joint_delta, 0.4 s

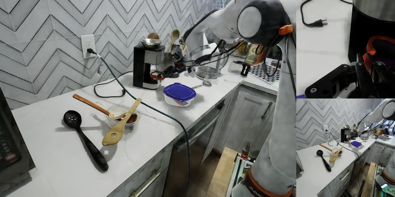R joints -5 16 -34 -118 85 128 60, 615 -286 97, 76 31 -57, 39 -92 1, 12. Camera 162 513 496, 47 -71 -52, -81 -58 7

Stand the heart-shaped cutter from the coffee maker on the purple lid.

R481363468394399480507488
